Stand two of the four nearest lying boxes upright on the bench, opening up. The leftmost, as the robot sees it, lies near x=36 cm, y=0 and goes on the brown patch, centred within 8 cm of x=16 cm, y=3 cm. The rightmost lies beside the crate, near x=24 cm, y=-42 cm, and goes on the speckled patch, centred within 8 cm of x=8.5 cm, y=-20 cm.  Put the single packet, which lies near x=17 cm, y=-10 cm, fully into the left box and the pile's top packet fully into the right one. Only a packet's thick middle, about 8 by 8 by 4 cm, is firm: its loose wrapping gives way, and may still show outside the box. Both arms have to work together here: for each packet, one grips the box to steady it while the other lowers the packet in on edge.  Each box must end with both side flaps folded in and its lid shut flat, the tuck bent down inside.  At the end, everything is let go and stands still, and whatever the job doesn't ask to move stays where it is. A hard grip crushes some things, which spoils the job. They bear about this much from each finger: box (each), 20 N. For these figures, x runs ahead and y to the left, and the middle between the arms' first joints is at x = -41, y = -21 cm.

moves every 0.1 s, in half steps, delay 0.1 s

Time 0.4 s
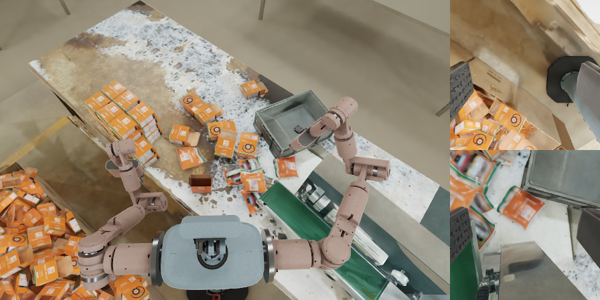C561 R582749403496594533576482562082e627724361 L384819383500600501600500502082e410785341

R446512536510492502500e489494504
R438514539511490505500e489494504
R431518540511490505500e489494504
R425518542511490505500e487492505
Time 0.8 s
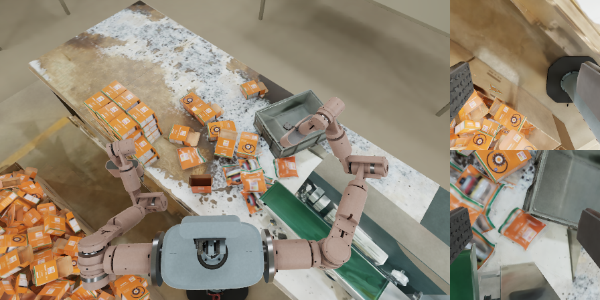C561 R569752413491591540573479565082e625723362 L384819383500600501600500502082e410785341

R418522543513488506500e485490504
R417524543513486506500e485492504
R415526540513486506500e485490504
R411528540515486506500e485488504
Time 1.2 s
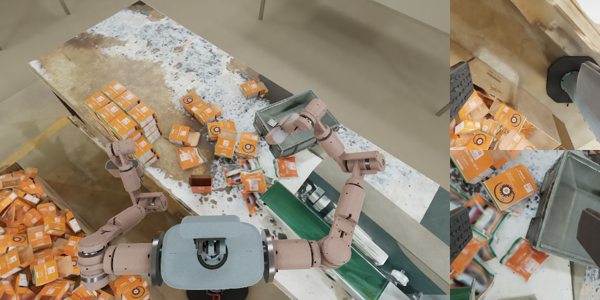C561 R552757422483586547568475569082e622721363 L384819383500600501600500502082e410785341

R410530538515486506500e485486504
R409530535516484509500e485486504
R413534530516484509500e486486503
R417536527515484506500e483484504
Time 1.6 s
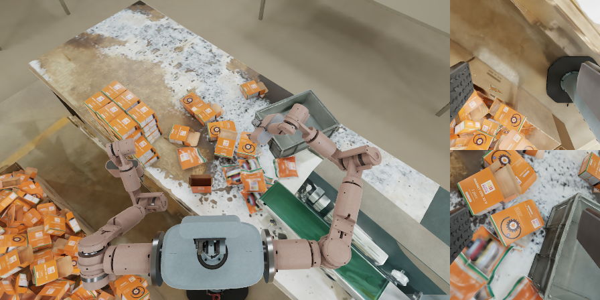C561 R535763429474580554563471573082e619719364 L384819383500600501600500502082e410785341

R420534525515482506500e481482503
R421536521515482506500e483480504
R428534517516482509500e484478502
R434534513516480509500e485478500
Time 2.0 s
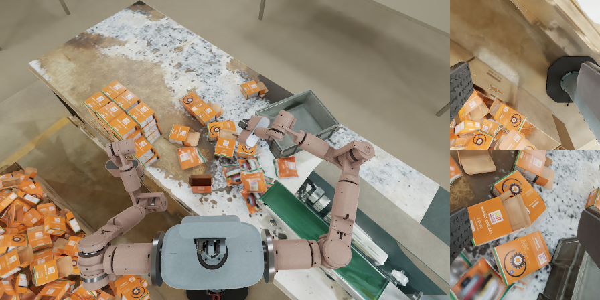C561 R518770435463572558555466577082e615715365 L384819383500600501600500502082e410785341

R441532510515480506500e484478502
R449532507513482506500e482476501
R454528502513480506500e483474499
R461526499513480506500e485474500
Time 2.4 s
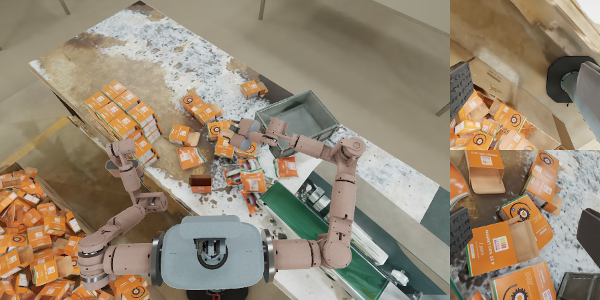C561 R505777437449562559544460580082e612710365 L384819383500600501600500502082e410785341

R468524497513480506500e486474498
R475522493513478506500e486472498
R480516491513478506500e486472496
R488514488511480505500e485472496
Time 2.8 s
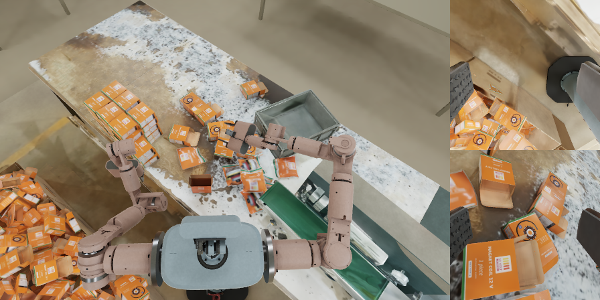C561 R499782436438554556534454582082e608704364 L384819383500600501600500502082e410785341

R493510486509480504500e486474496
R496508485508478501500e486474496
R502506486507480503500e485476496
R508504486505484504500e491482496
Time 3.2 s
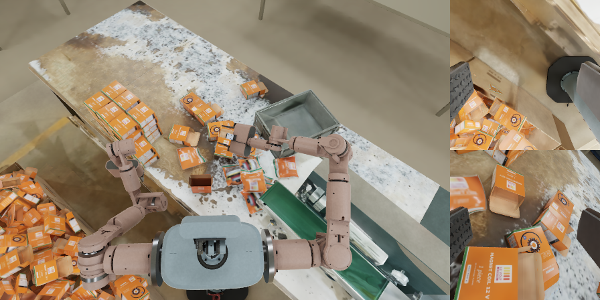C561 R497783433429550550524450583082e605699364 L384819383500600501600500502082e410785341

R506500481506482501500e491482496
R508500482507482499500e489480495
R510498482506484501500e489482495
R510498482504488502500e491484496
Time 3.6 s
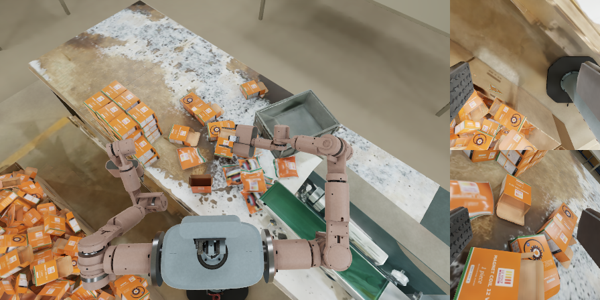C561 R499783430422547542512445583082e602695363 L384819383500600501600500502082e410785341

R509498484502490501500e491484496
R510496487502490501500e493486497
R508496491500492500500e494490498
R508498492e496492498
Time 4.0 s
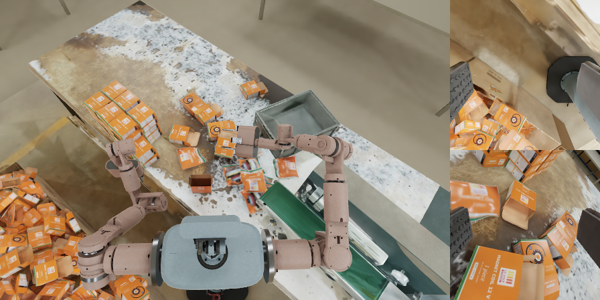C561 R500783427419546538508445583082e601693362 L384819383500600501600500502082e410785341

R505498493502496501500e498496499
R502500496e500498500
hold
hold
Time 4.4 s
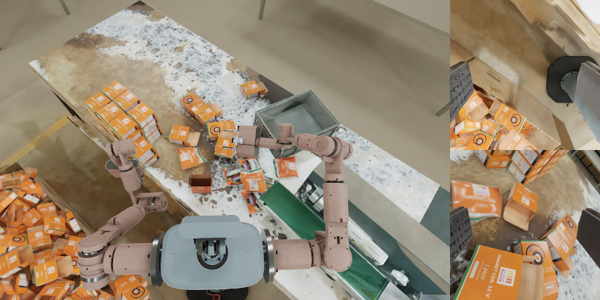C561 R500782427419545536506444582082e600692362 L384819383500600501600500502082e410785341

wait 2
L517474507502508505500
L532446516506516511500
L549422528511524515500
L558410531512528518500
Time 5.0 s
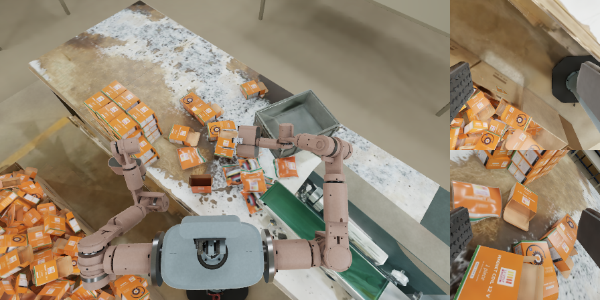C561 R500782427418545536506444583082e600692362 L388812385495600503600505495082e412783343

L569420547513532521470
L575436563514536523471
L581464574512536523488
L585486582512534523500
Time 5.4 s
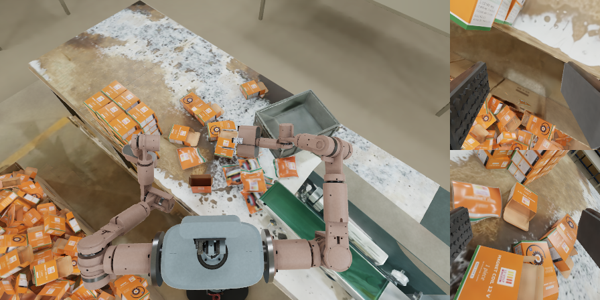C561 R500782427418545536506444583082e600692362 L404796398480596517592525471055e420776347

L581500585511534524500
L580506587511534524500
L579510586512534523500
L577508585511534520500
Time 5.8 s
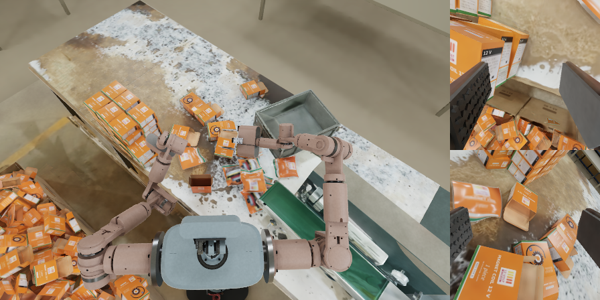C561 R500782427418545536506444583082e600692362 L419797414471591530579540455054e422773349

L578508588510532522500e497468523
L578506588512530523500
L578506588512532523500
L578506588512532523500
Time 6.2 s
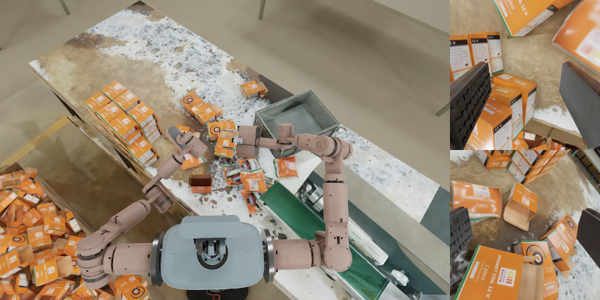C561 R500782427418545536506444583082e600692362 L438799435466582547557558441054e423765353

L570520584511530520500
L562536583511528520500
L531562559507518514500
L503580538504508506500
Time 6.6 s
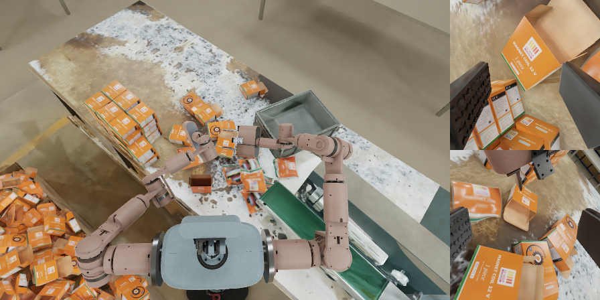C561 R500782427418545536506444583082e600692362 L452807451467573559537568437054e426755357

L496570520
L492552509
L494524504
L500506500e503490503
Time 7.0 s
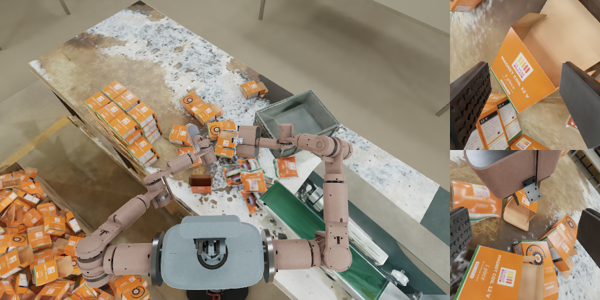C561 R500782427418545536506444583082e600692362 L450818454467573560536568436054e427755357

Le503490503
hold
hold
hold
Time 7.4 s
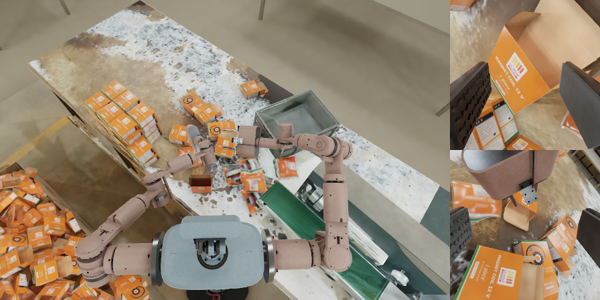C561 R500782427418545536506444583082e600692362 L451819454467573559536568436053e425756357

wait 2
L492514518507512505500
L484528537514526508500
L474546545514526508500
L470554550513522506500e463556484
L477546544507512503500e498532484
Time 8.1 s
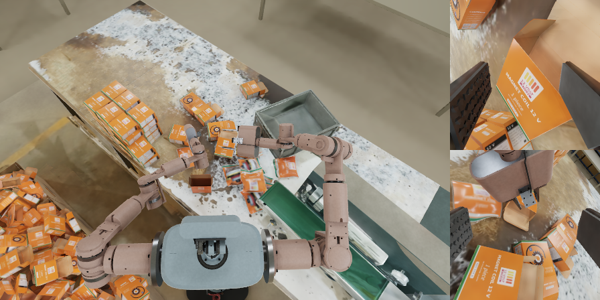C561 R500782427418545536506444583082e600692362 L448825464476564573521576439053e419762356

L481542535
L492526525
L501512518
L495496511503498497493
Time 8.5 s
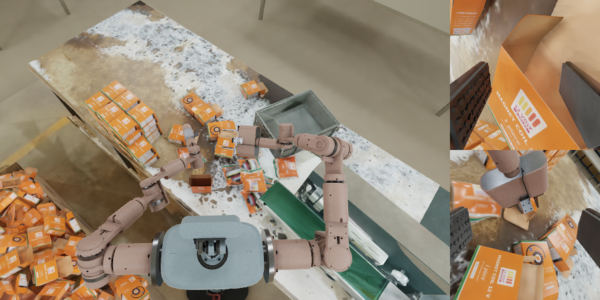C561 R500782427418545536506444583082e600692362 L444832469476564573520577439053e420764355

L492482508508496492493e487528490
L480472500517480486487e490540483
L471472492523464477489
L471466492525462478483
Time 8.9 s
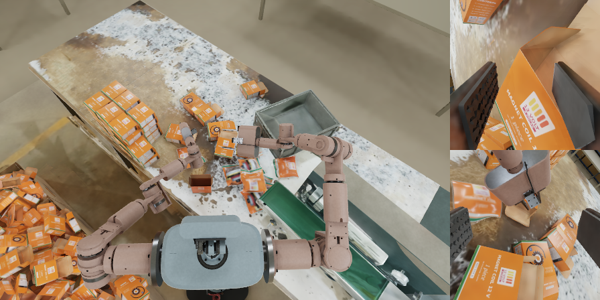C561 R500782427418545536506444583082e600692362 L441827470473559576533580449041e420767353

L467460490525462478486
L466460494524472480493
L464462498522480483500
L470476498522486485483
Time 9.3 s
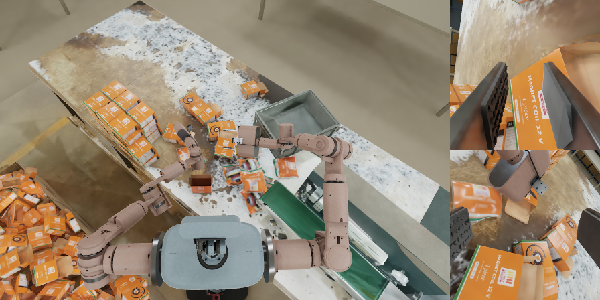C561 R500782427418545536506444583082e600692362 L434817469463549579557579478026e418771352

L477490497518490488484
L486496496509496493494
L491496496
L497498497
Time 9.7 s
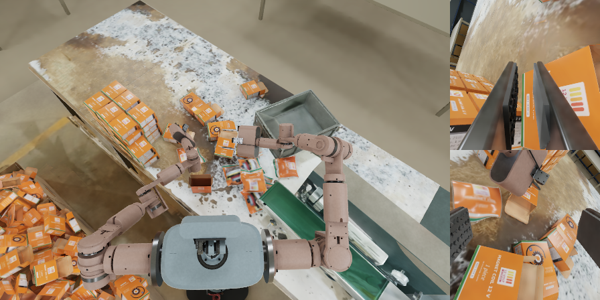C561 R500782427418545536506444583082e600692362 L430815469462545581563576487011e414775350

hold
hold
hold
L506504496489514504540
